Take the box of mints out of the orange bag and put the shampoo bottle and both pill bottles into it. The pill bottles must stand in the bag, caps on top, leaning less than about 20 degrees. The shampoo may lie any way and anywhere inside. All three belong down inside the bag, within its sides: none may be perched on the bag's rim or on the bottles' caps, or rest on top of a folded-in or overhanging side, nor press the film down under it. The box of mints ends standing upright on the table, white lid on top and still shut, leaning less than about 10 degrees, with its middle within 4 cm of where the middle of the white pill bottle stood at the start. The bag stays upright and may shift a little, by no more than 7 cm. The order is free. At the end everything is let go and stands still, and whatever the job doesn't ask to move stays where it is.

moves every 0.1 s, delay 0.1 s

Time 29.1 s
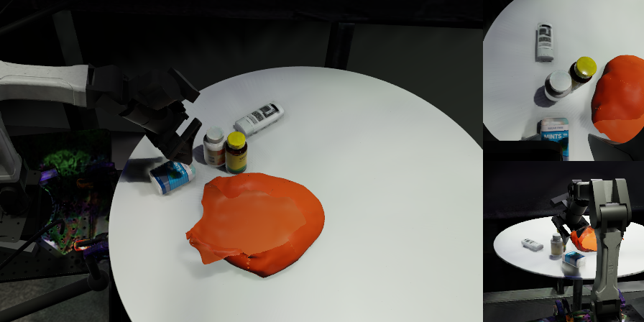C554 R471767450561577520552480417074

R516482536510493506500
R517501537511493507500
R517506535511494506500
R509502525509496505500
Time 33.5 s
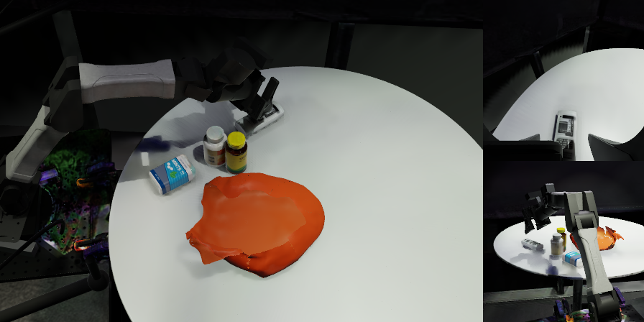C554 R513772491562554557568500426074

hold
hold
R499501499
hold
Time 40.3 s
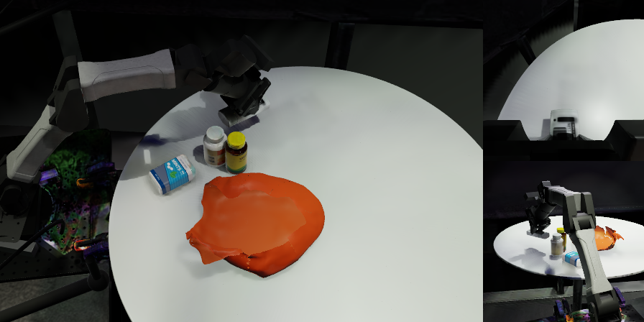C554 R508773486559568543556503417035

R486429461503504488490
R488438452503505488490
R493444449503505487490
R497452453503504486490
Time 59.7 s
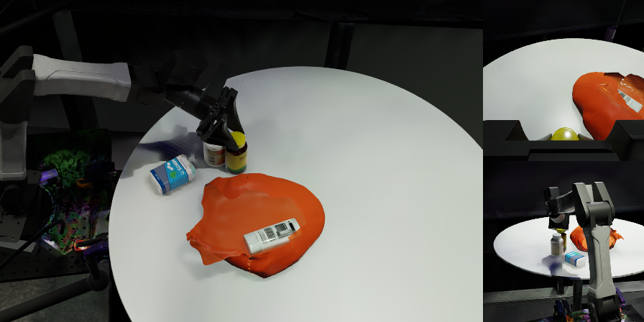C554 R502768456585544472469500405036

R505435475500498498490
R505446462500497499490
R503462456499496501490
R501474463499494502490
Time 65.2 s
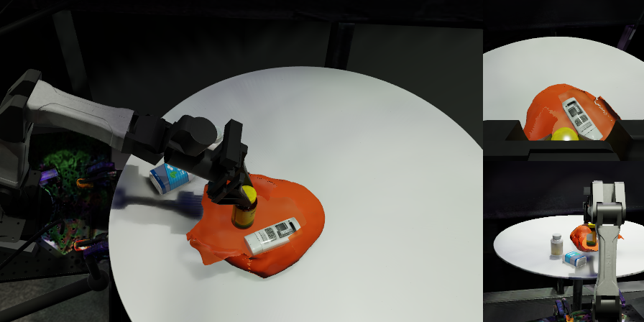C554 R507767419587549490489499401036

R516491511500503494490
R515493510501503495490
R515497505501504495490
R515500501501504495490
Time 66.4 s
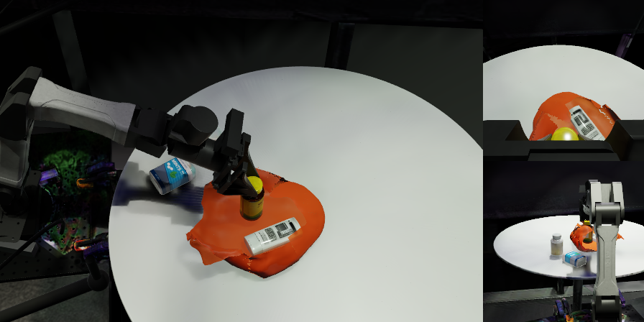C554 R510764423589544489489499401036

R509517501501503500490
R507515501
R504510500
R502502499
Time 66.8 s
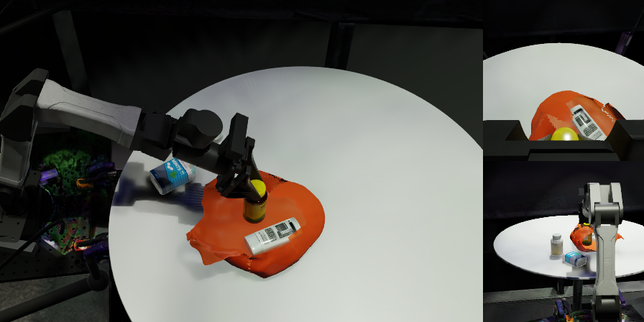C554 R512768424589544488487499401036

hold
hold
hold
hold
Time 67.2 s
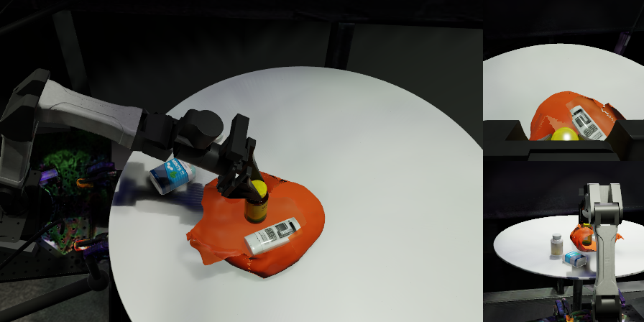C554 R512768424589543487486500401036

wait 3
R499501500500500500524
R499501500500500500524
R499501500500500500523
R499500500500500501505
R498502500
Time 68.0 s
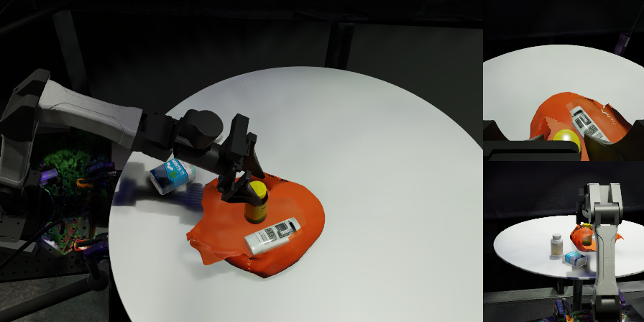C554 R513767424590543487486500401060

R498502500
R498502500
R498502500
R489483505500499502500
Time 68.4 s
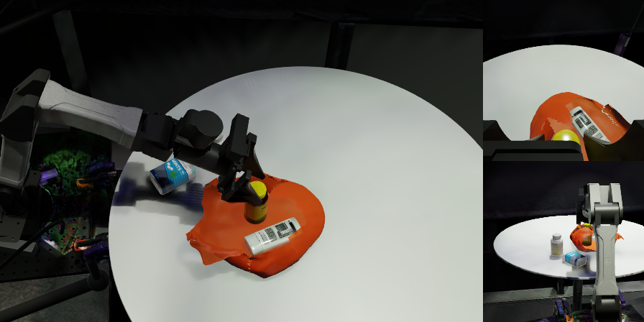C554 R513767424590543487486500401059

R480463509500498503500
R472462521500496504500
R468457533500494502500
R466460540500493501500
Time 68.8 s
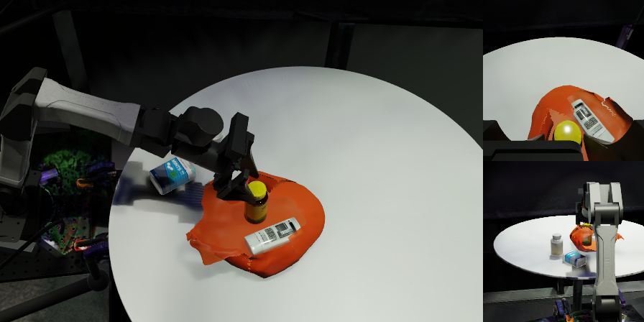C554 R509767426587549489487499401059

R465471542500493503500
R463486539500493506500
R461498536500494508500
R460502535500495509500
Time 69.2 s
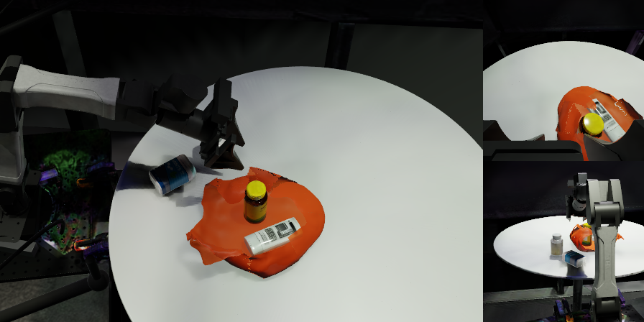C554 R500759441586551498498499400059

R460499535500495509500
R463494533500495507500
R470491522500497504500
R473491517501498503500
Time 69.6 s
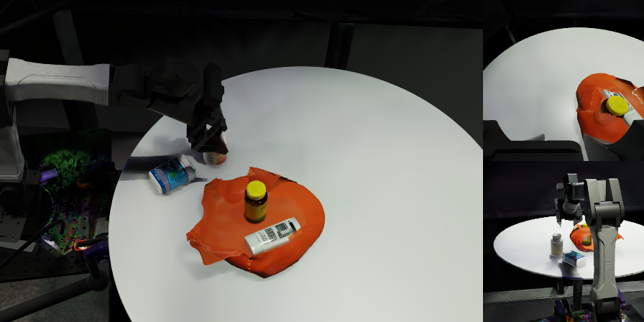C554 R492761454582558504505499400059

R475493513501499503500
R476493514500499503500
R478492514500498503500
R480491511
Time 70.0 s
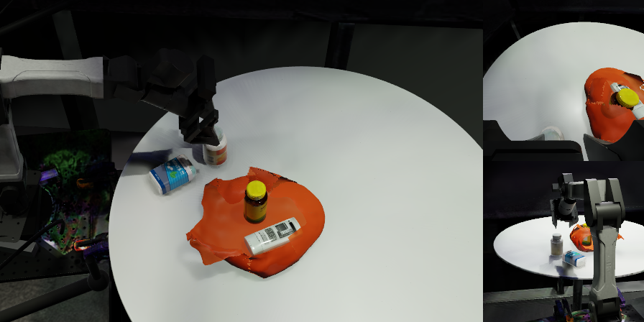C554 R488762459579561506508499400059

R482490507500499501500
R483489506
R484489506501499500500
R484490507
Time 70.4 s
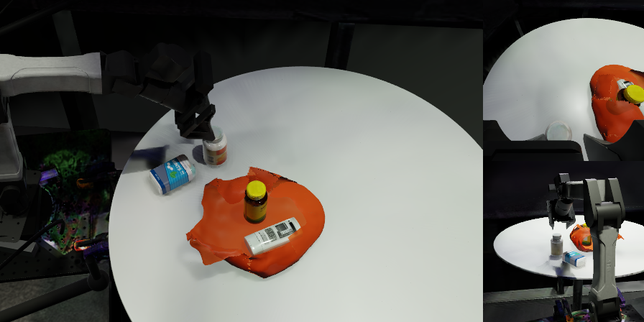C554 R486762461578562507509499400059

R484490506501499501500
R485490504
R487489502
R489488500
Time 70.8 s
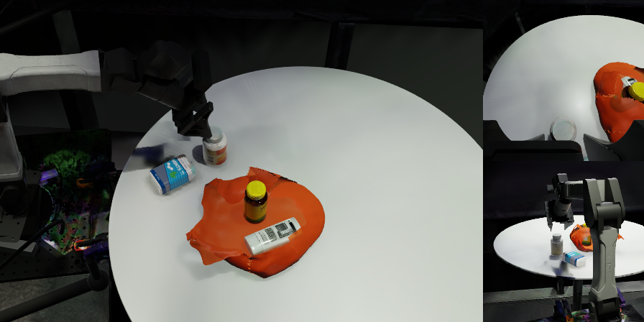C554 R484763463577564508510500400059

R490487500
R491486500
R491486500
R492487500
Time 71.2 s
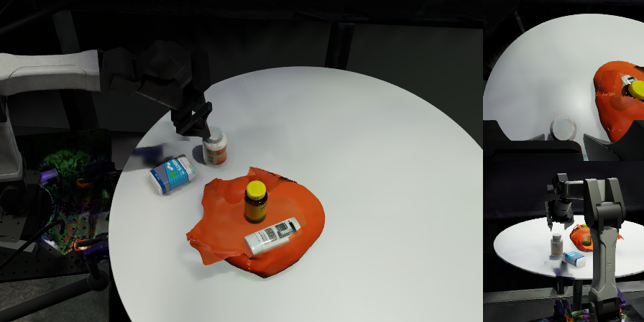C554 R483762463577564508510500400059

R495492501
R498499501
R500503500
R501504499
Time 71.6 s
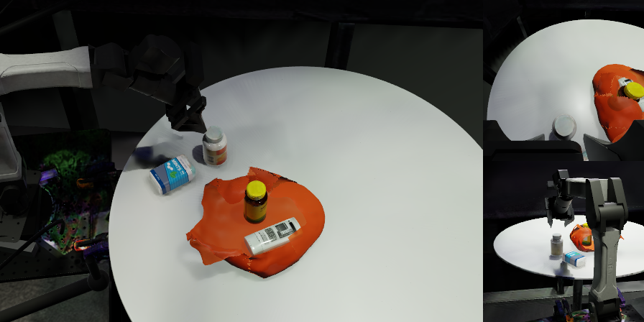C554 R482759463578562508510501401059

R501504499
R501503500
R501503499
R501503499
R501503500
R501503500
R501503500
R508513501500500497500
R513521501500500494500
R517523502501500491500
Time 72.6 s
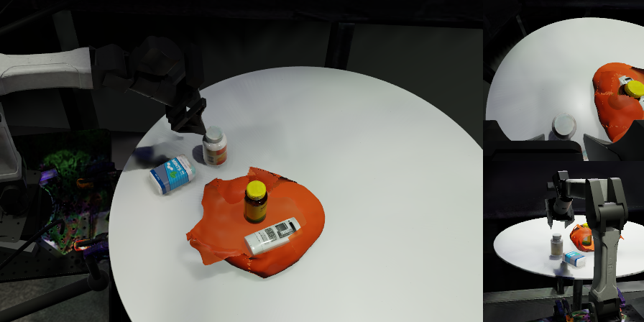C554 R481764463577564508510500400059

R518507502501500490500
R523495503502500486500
R524491504502500485500
R521497503501500487500
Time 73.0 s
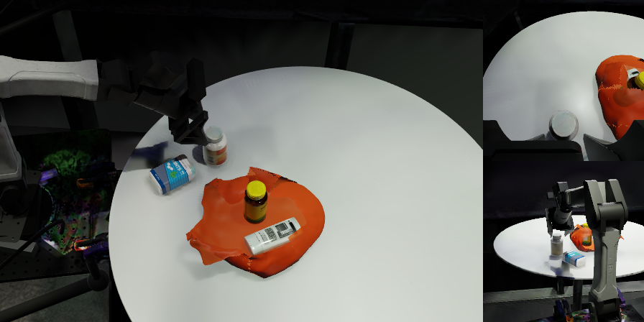C554 R484770463580560508509500400059

R518498502501500490500
R518496503501499490500
R518496503501499490500
R516501502501499492500
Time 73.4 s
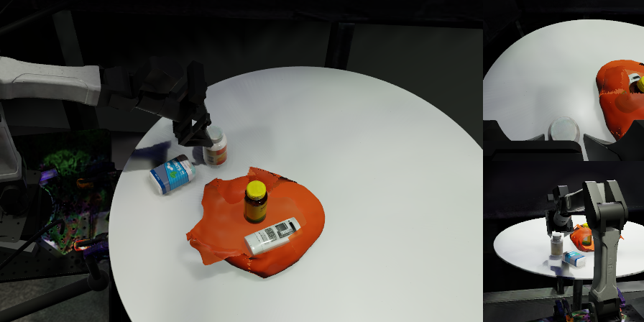C554 R486771463582556508509501400059

R515503502500499493500
R514502502500499494500
R512501502500499495500
R510499501500499495500
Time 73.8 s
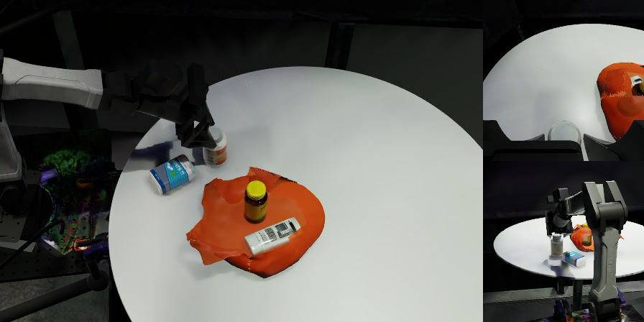C554 R487772463584553508509501400059

R509499501500499496500
R508499501500499496500
R508498501500499497500
R507499501
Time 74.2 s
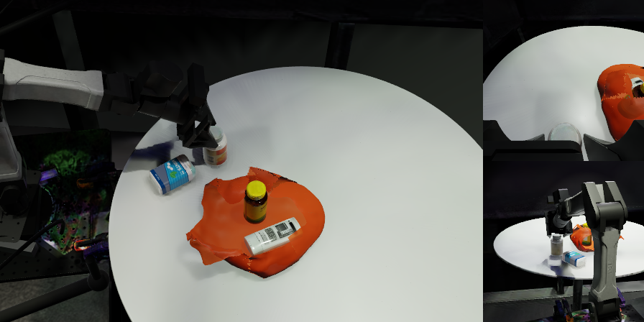C554 R488772464585551508509501400059

R505500500
R503499501
R502497501
R501497501
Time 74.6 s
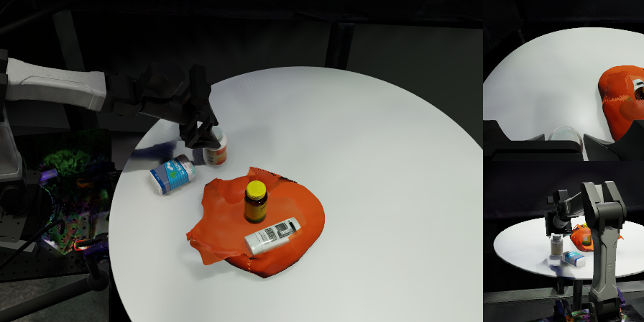C554 R489773464586551508509501400059

R501498501
R500498501
R500498501
R500498500
R501498500
R500498500
R500498501
R500498501500500499460
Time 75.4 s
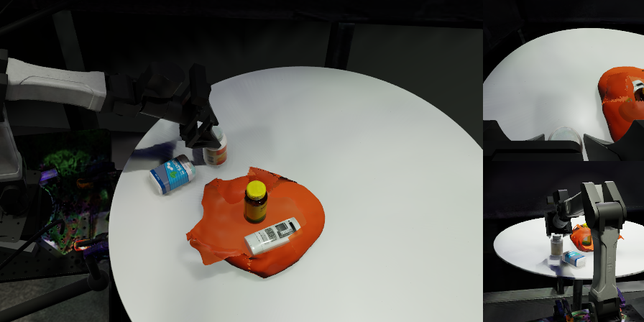C554 R490773464586550509510500400059

R500498501500500499460
R501498500500500499460
R501498499500501499464
R501498499500501499464
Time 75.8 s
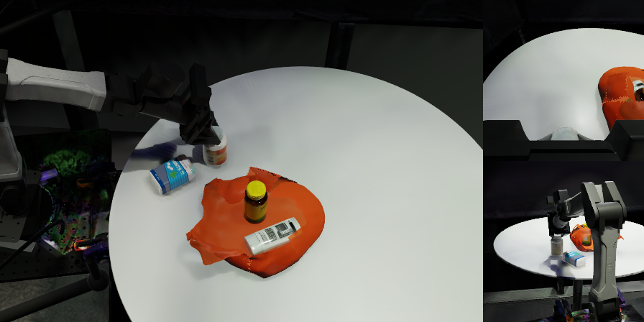C554 R490773464586550509510500400036

R500498500500501499464
R501498499
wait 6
R500475499
R499452499
R493432492500502500490
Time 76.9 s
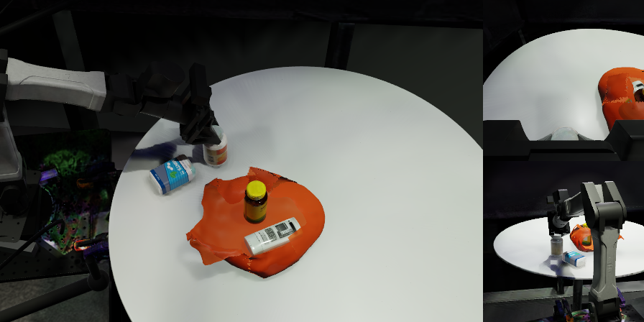C554 R490771464586550509510500400036

R486423485500503500490
R478437468499506503490
R472450452499509507490
R477471444499510508490
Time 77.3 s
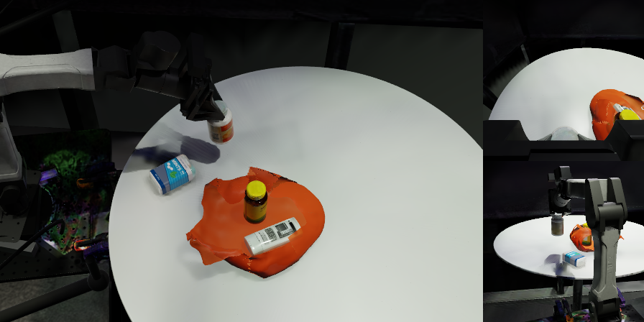C554 R491745458589545505505501400036

R483485447499509507490
R488496453499507507490
R489499471499503506490
R496497473500503504490
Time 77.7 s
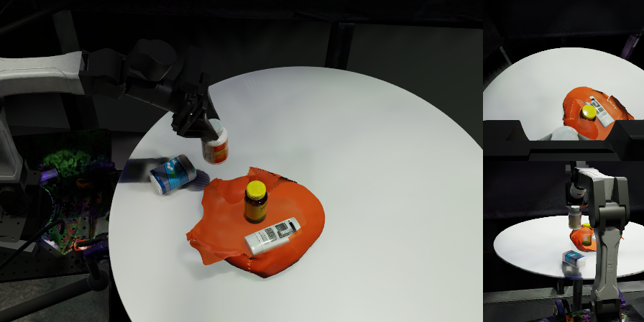C554 R490742442588547493492500400036

R501499472500503503490
R505502465501504504490
R504505470500503505490
R507506471500503505490
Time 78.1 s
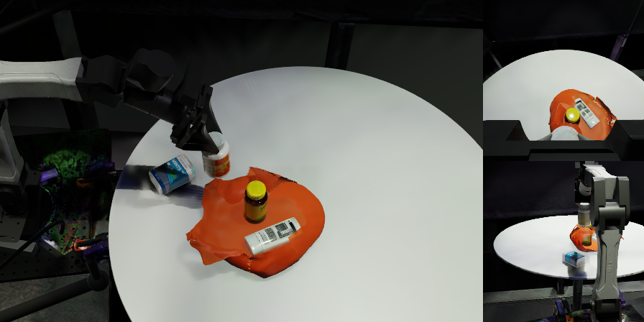C554 R491739431588546487485500401036

R509506472501502505490
R511505470501503504490
R508505474501502504490
R507506478501502504490
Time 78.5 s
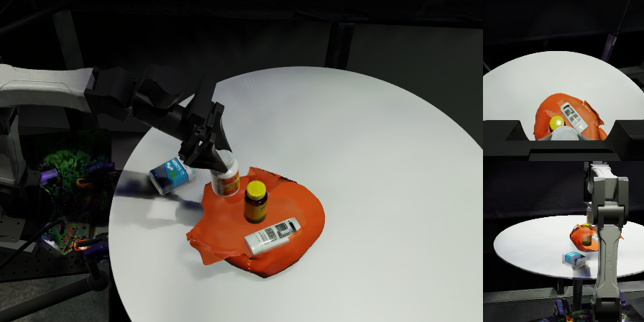C554 R496740420586547481478500402036

R508505485501500504490
R509504488501499504490
R507505489501499504490
R504506490501499505490
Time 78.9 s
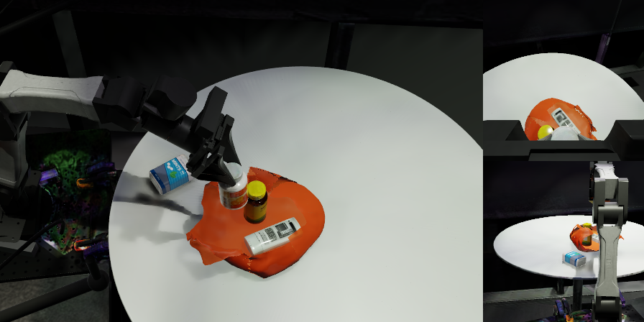C554 R500740413586546478475500403036

R502507493501499505490
R501507495501499505490
R501507496501499505490
R501507495501499505490
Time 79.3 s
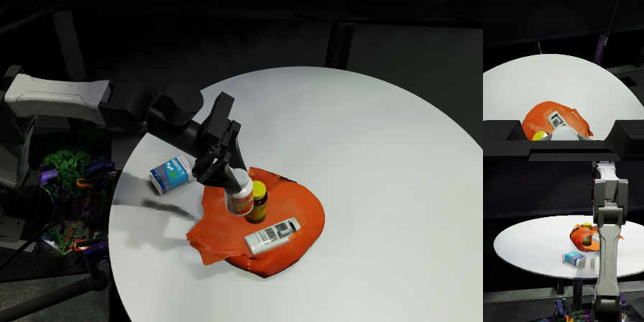C554 R503740410585547476473500404036

R501507493501499504490
R498507494501499505490
R497507497501499505490
R496506500501498504490
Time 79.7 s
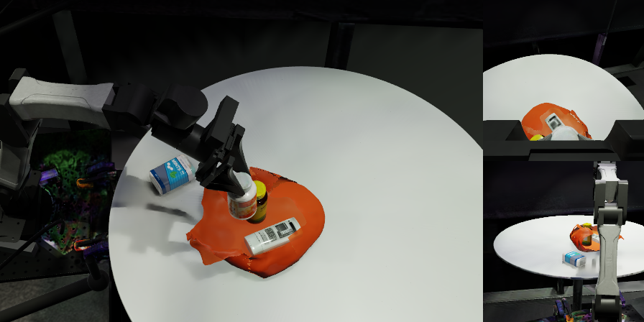C554 R504740408585547475472500404036

R496506502501498504490
R495507502501498504490
R495507502501498504490
R496506502501498504490
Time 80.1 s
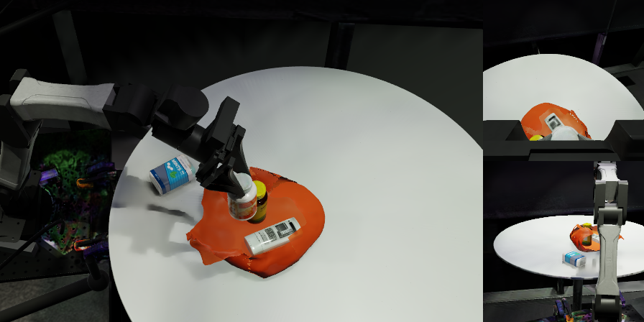C554 R504740408584548475472500404036

R497504501501498503490
R499502500
hold
hold
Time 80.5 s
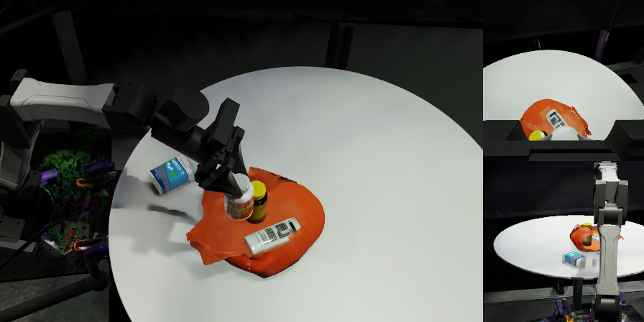C554 R503741408583550477474500403036

hold
hold
hold
hold
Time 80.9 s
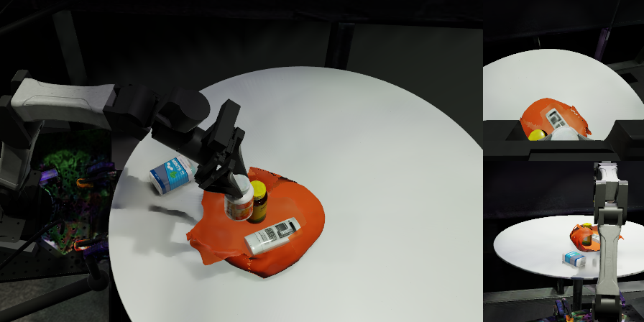C554 R503741408583551478474500403036

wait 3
R500514501
R500529501500499499490
R500538501
R498535502500498498490
R500517502498497492490
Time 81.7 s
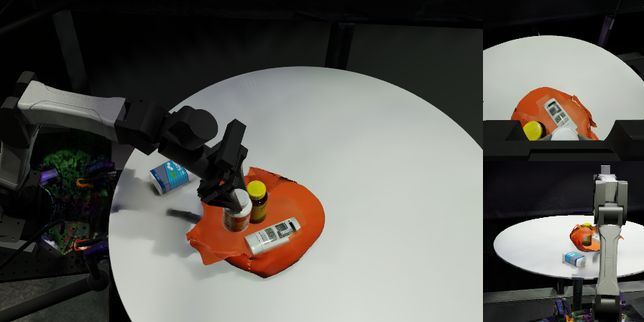C554 R502761409578560480475500403036

R503501501497497487490
R498487508497498486490
R495476516497499486490
R494476518497499487490
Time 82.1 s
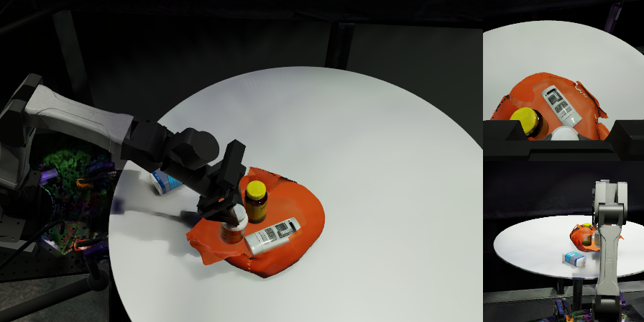C554 R500770410578559481477500403036

R496480516497500488490
R498486513498500490490
R499493507499502492490
R498494502499502493490
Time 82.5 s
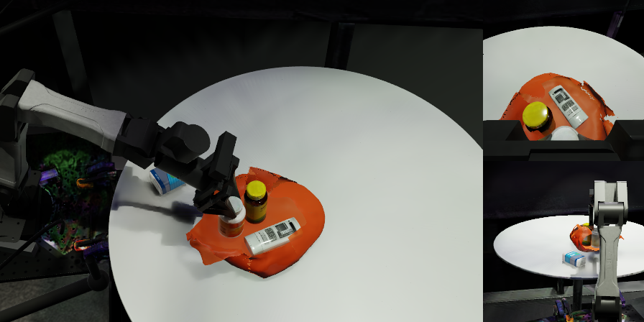C554 R500770414581556483480500402036

R499492501499503493490
R499492501499502493490
R498495500499503494490
R497497501499503495490
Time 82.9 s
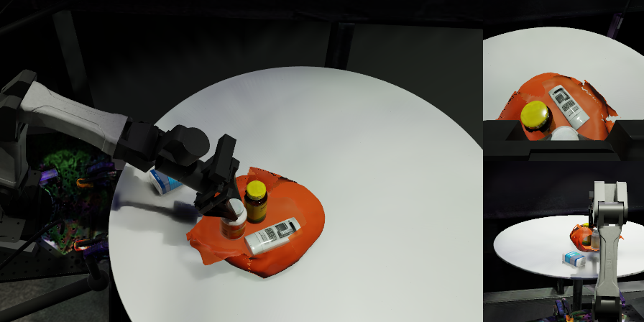C554 R501771414583554483480500402036

R495500501499502496490
R494501501500502497490
R493501501500503498490
R492501502
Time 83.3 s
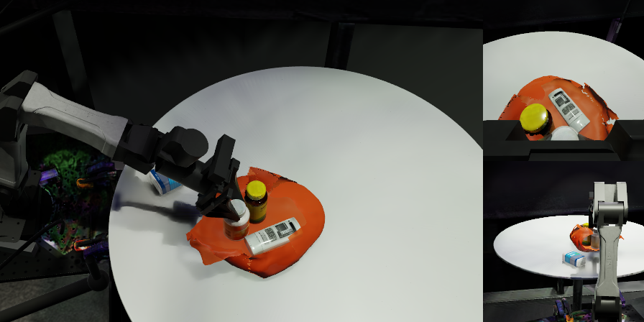C554 R502772414585550482480500402036

R491501502
R491501502
R491501502
R492501501
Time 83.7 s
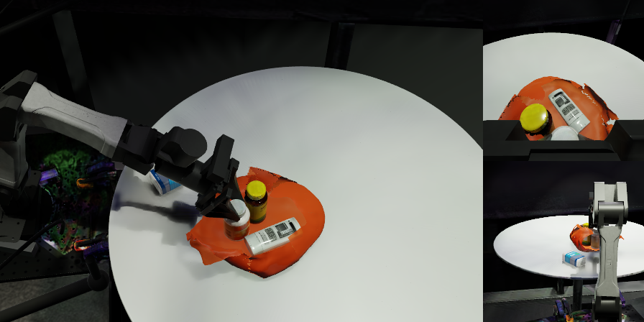C554 R501771414585549482479500402036

R494501501
R496501501
R497501501
R498501501
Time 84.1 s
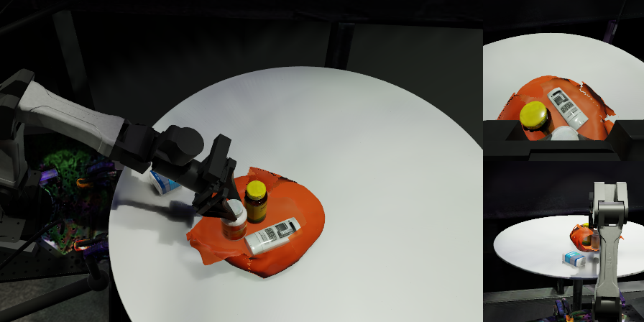C554 R500771413585549480477500403036

R498501502
R499501501
R499501501
hold
R499501501
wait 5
R499500501500499501524
R500500501500499501524
R500501501500499501524
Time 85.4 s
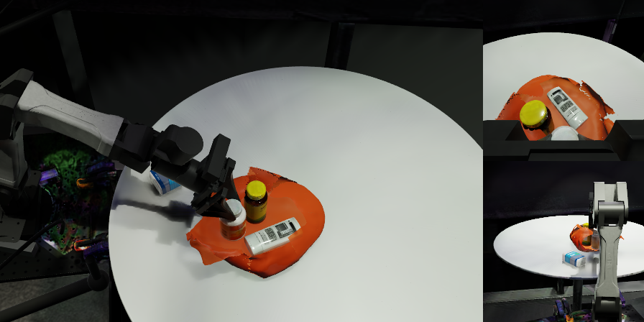C554 R499772414584550480477500403045

R502498500500499499505
R504495499
R505495499
R504495499
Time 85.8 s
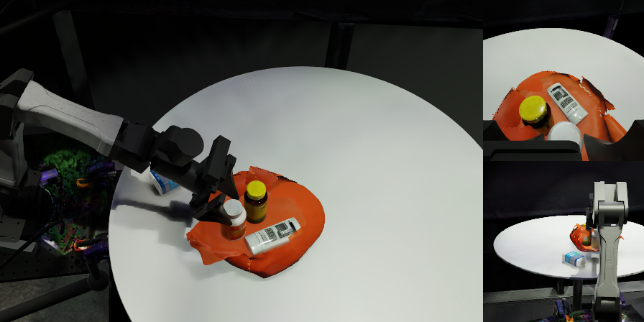C554 R498773414583552480477500403060

R504495499
R496475503499498499500
R488455507498497501500
R480455513497492507500
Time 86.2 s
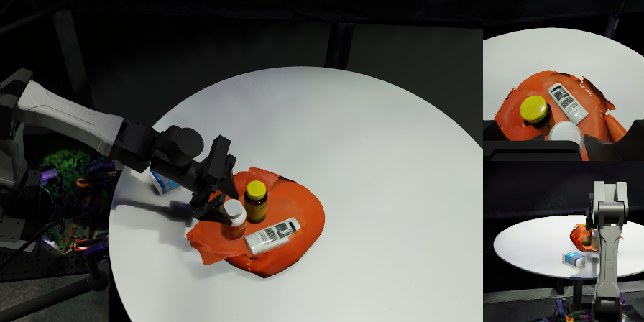C554 R498772414583553481477500403060

R475462519496487511500
R468484525495483518500
R463508528495482524500
R459520530495481528500
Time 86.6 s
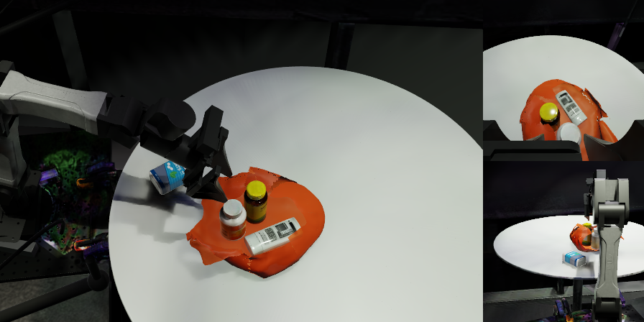C554 R493757420581557488489495401060

R458520530495481528500
R459516529494480527500
R461516528494480526500
R461520527494480527500
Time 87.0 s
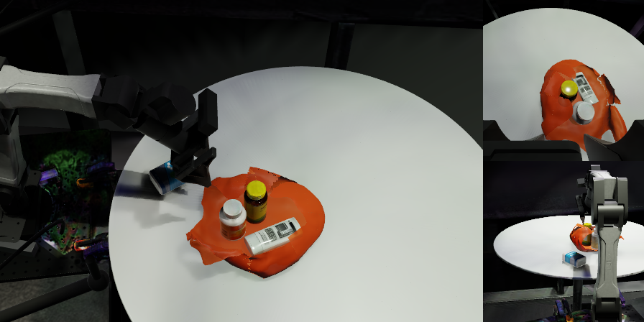C554 R483756429570571499508490401060

R461524526494480528500
R461529525494481530500
R461531525494481530500
R463532522495482529500
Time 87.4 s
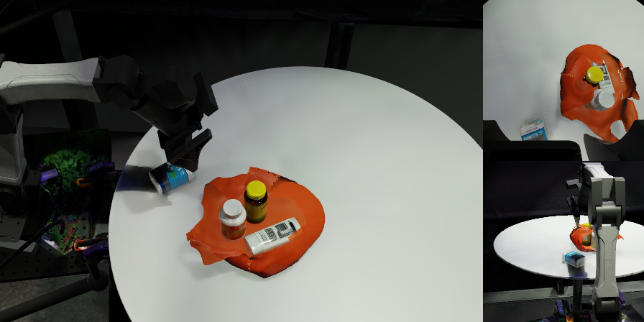C554 R475758437556583506526489404060

R466531518495484526500
R472528513496487523500
R478526510497490519500
R484523507497492516500
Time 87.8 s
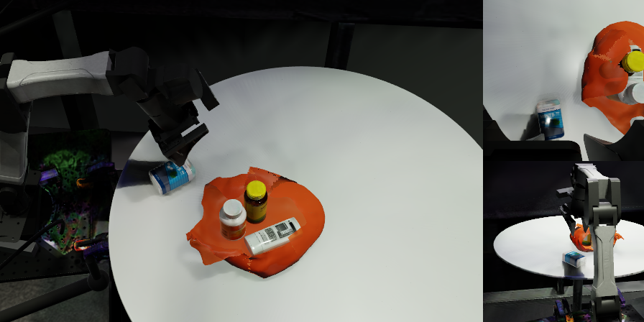C554 R467763443537592509541493409060

R488521505497493514500
R490520505498494512500
R492519504498494511500
R493517504498494510500
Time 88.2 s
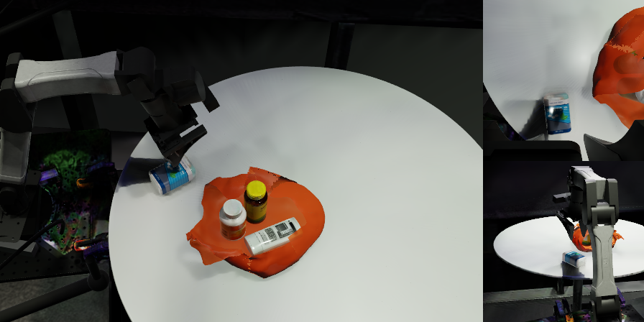C554 R463767446528596510546496411060

R493519504498494511500
R493519504498495511500
R495516502498496509500
R497512501498497507500
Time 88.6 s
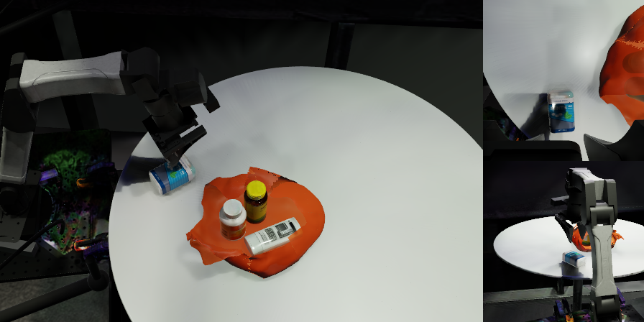C554 R462769447523597510549498413060

R498511500498497506500
R499510500498497505500
R499510500499497505500
R500509499499498504500
